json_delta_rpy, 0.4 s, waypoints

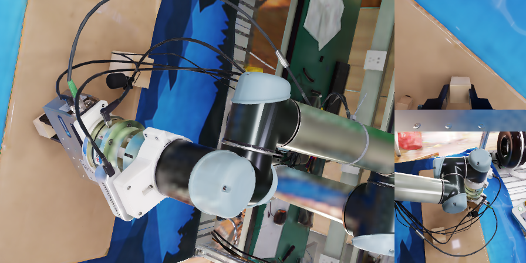R 642 31 46, 0 0 -100, 61 -80 0, 29. Camera 1072 -73 656, -81 10 -58, -59 -17 79

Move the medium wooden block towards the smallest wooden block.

{"arm": {"position": {"x": 0.5, "y": 0.5, "z": -13.2}, "rotation": {"roll": 0.0, "pitch": 0.3, "yaw": 0.1}, "grip": 0.00}}
